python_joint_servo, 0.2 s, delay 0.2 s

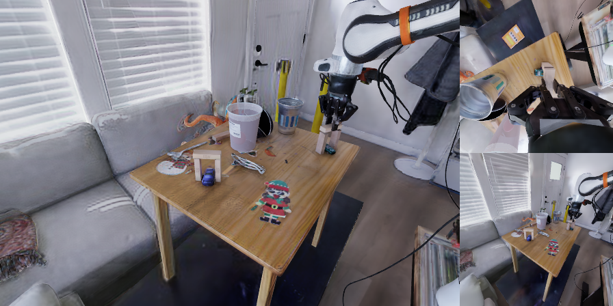R joints -25 -9 2 -122 0 112 -83, 461 -196 94, -1 1 -100, -87 49 1, 24. Camera 339 587 433, 47 -71 -53, -83 -56 1
arm.servo_j([-0.435, -0.163, 0.034, -2.131, 0.004, 1.957, -1.440])
arm.gripper.move(0.024)

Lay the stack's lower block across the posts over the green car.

arm.servo_j([-0.434, -0.174, 0.035, -2.160, -0.001, 1.984, -1.442])
arm.gripper.move(0.000)
